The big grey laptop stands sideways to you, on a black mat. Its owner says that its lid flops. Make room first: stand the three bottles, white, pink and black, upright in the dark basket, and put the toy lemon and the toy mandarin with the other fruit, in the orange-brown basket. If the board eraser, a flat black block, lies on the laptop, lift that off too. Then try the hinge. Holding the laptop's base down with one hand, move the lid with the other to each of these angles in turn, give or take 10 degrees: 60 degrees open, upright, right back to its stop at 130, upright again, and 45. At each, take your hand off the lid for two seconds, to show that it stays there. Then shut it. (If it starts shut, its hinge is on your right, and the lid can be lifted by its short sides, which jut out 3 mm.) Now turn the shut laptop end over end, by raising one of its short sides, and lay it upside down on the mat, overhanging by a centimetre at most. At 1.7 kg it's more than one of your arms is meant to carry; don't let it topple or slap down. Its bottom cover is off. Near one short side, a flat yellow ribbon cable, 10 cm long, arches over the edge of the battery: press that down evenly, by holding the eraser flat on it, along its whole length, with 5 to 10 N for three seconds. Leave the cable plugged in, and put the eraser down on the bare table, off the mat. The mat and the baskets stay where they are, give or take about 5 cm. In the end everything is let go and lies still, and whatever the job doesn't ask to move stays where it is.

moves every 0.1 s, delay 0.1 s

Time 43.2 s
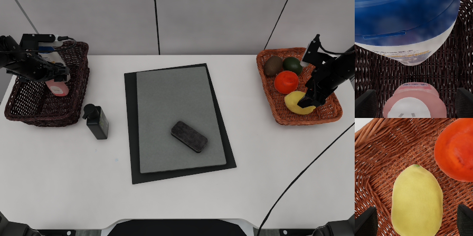C561 R594649351483598510551500586073 L403649372501591541600499501074

R501490500 L500506498
R501493500 L500505499
R501495500 L500502499
R501496500
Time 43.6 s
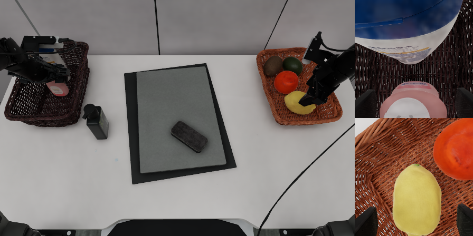C561 R594647351483598510551500586073 L403651372501591540600498501074

R501496500
R501498500
hold
hold
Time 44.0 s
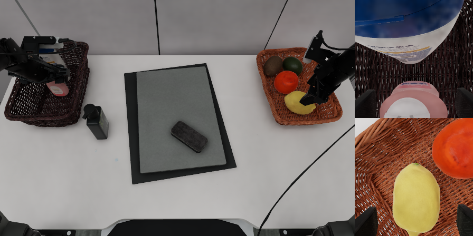C561 R594646351483598510551500586073 L403651372501591540600498502074

hold
R489493497 L500486500
R478487494501501499500 L500472500
R467489489500502499500 L500460500501501500500
R458495486 L500453499502502501500
R456502486498502500500 L504455494501506502500
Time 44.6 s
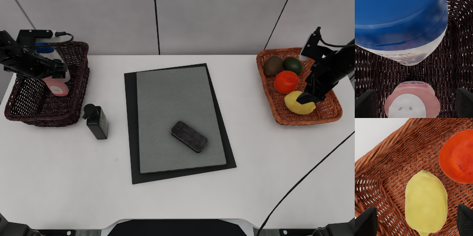C561 R588641349484598511553499585073 L404644372502591541600497501074

R457504487 L509458488499510503500
R458506488500502500500 L515468483496516504500
R458506488500502500500 L520476480494519504500
R458507488501502500500 L523485479493522505500
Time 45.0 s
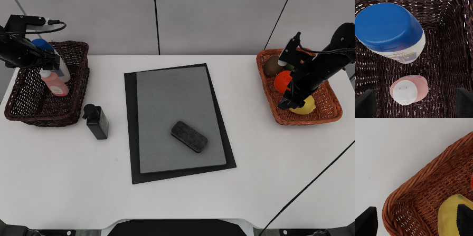C561 R574641344485598509554500584073 L406632369504591540600500491074

R458507488501503500500 L527489479493523504500
R458508488 L527492479494524504505
R458508489501502500500 L527493479494524503505
R458509488502502501505 L527495478494524502506
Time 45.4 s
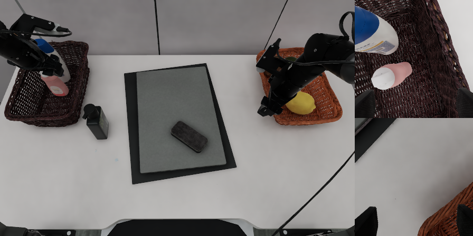C561 R560643340485598510556500583073 L412629363508594533594503467077

R458509488502502501505 L527497477494525502500
R459509488502502501500 L527497476495525502505
R459509488502502501500 L527497476496525501500
R458509488503502502500 L527497476496525501500
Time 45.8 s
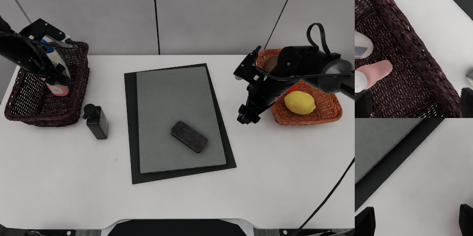C561 R547645336485598512558499582077 L419628357514596525582503443084

R458509488503502502500 L527497476496525500500
R458509488503502503500 L527496476496525500506
R458509488502501503500 L527496476496525499506
R458510488502501503500 L526496476497525499500
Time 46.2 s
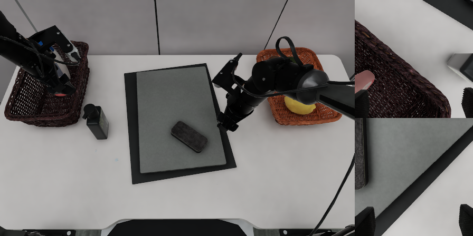C561 R533646332483597515560498580077 L427627352519596519564502423088

R458512487501501503500 L526497476498525499500
R459515486500501503500 L526497476498525499500
R460516486500501503500 L525498476498524499500
R472513491 L519498481498517499500
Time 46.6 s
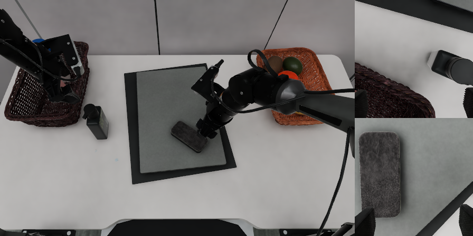C561 R520648328480596517561499580078 L434627346524596513542501409090

R475511493 L517499483498515498500
R476510494500500502500 L516500484498514498500
R475509494 L516500484498514498500
R479508496 L514500485498512499500
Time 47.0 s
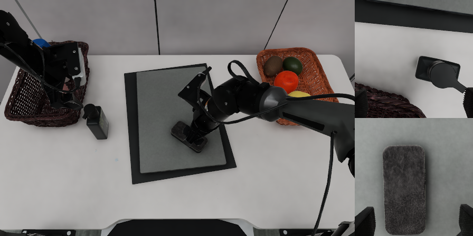C561 R512650325479596517561500579078 L438627342527596508527501404090

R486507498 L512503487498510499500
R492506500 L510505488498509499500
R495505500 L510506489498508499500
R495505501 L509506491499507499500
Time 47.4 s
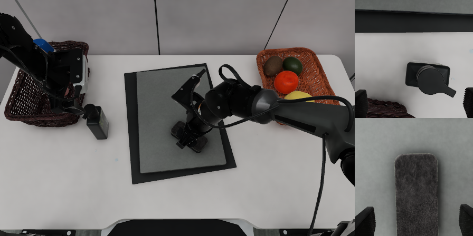C561 R509651325478596517562501579078 L441629339528596505517500401090

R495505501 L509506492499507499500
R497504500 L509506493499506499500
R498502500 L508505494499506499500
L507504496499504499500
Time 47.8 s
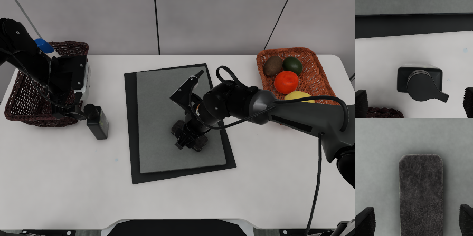C561 R508652325478596517561500579078 L442631337529596502511499401090

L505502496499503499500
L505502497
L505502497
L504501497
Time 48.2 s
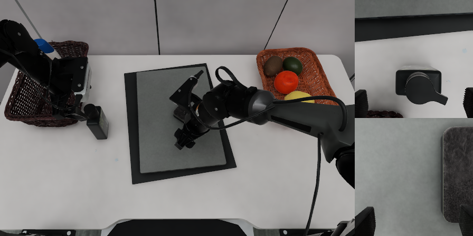C561 R507652325478596517561500579078 L443631337530595502509499400090

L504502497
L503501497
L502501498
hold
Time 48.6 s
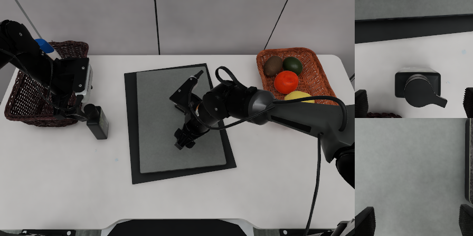C561 R507652325478596517561500579078 L443631336530595501508499400090

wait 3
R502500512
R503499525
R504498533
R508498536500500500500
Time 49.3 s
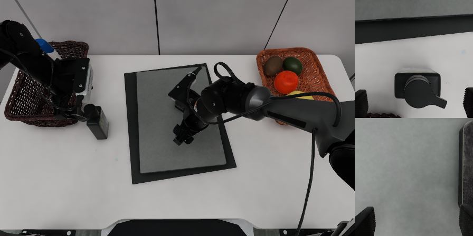C561 R507652329477596518561499580078 L444631336530595501508499400090

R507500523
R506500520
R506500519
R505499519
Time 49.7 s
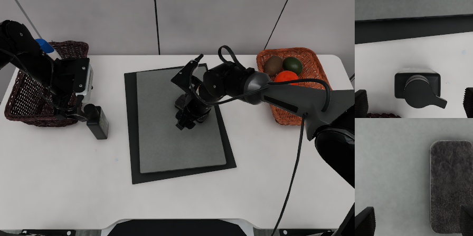C561 R508651339477595519561498580078 L444631336530595501508499400090

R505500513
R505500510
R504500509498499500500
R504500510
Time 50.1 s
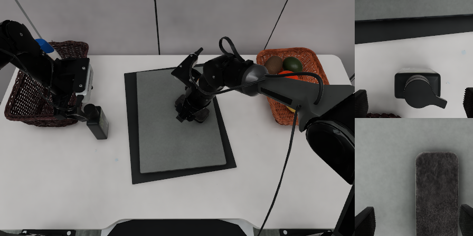C561 R508651344477595519560499580078 L444631336530595501508499400090

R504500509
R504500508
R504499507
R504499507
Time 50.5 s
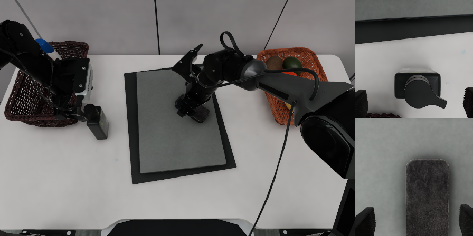C561 R509651348477595519560499580078 L444631336530595501508499400090

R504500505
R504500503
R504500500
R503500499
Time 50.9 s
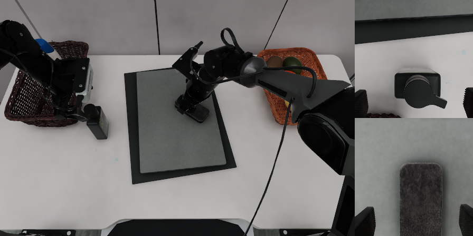C561 R509651349477595519560499580078 L444631336530595501508499400090

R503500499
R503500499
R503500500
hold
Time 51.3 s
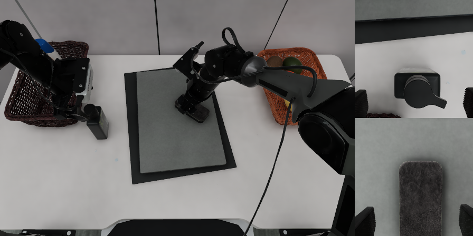C561 R509651349477596518560500580078 L444631336530595501508499400090

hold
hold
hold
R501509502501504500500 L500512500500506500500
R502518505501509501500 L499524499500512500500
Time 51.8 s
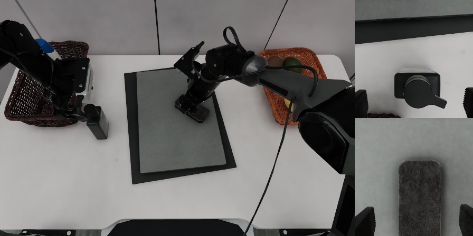C561 R510651349477596517560500580078 L444632336530595501507499400090

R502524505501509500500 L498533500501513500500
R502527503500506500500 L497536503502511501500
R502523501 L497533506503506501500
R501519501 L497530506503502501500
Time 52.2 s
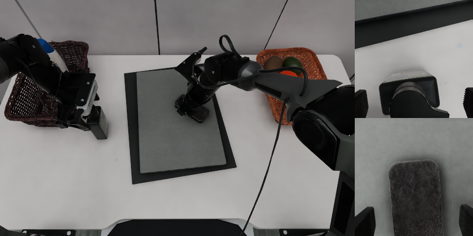C561 R510658351477596519566501575078 L444642334530595494493496400090

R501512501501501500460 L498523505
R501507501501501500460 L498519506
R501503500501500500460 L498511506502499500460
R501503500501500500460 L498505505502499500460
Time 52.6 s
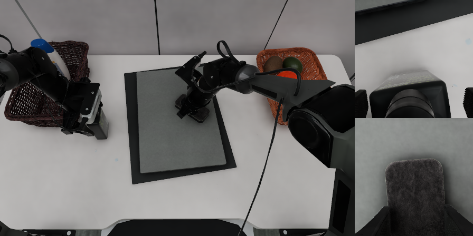C561 R510661351478596519566500575048 L444650334530595494491497400083

R501503500500500499460 L498501505502499500460
R501502500500500499460 L497501504502499500460
R501502500 L497500504502499500460
R501502499 L497500504502499501460
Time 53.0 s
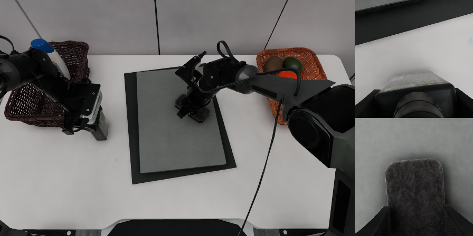C561 R510661351478596519566500575048 L444651335530595494491497400063

R501502499 L498501503
R501502499 L499500503
R501488499 L499500502
R501474499 L499500502
R501476499 L499486502
R500479500 L499471502
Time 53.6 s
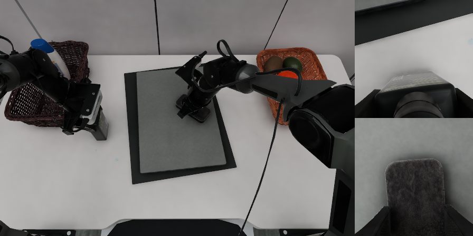C561 R511660350479596518566500575048 L444651335530595495491497400063

R499483503 L499473501
R498486502 L499467500
R498487502 L499467498
R498487503 L499466497
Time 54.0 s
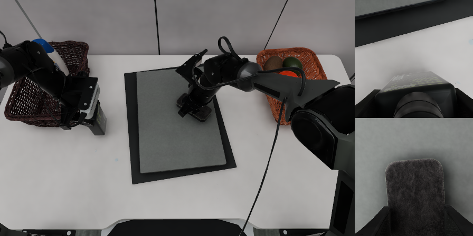C561 R511658350480596518566500575048 L444644336530595497492499400063

R498489503 L499473497
R499493502 L499476497
R499497500 L498478498500500500490
L497478498
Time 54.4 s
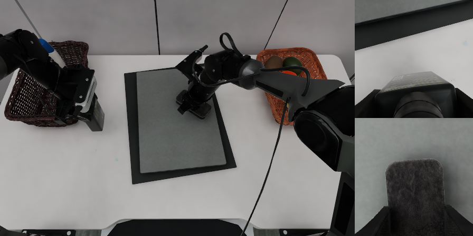C561 R511655351479596519566500575048 L444638336530595497492499400063

L497479498
L497480498501500500490
L497481498
L497481498
